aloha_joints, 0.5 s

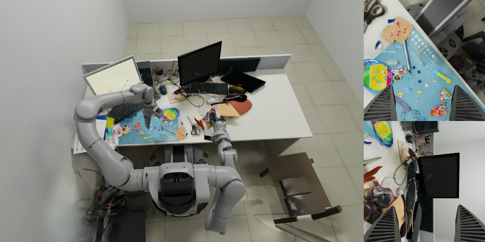R joints -126 13 10 -168 -82 16 56, 439 -240 286, 94 2 -33, 33 2 94, 119. L joints -38 40 132 -107 -24 12 -65, 478 160 162, 0 0 -100, -76 65 0, 118. Camera -189 -26 1308, 50 -1 -87, -4 -100 -2
[-0.659, 0.705, 2.305, -1.874, -0.427, 0.204, -1.130, 0.99, -2.201, 0.225, 0.182, -2.939, -1.433, 0.277, 0.973, 0.99]

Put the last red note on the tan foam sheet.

done
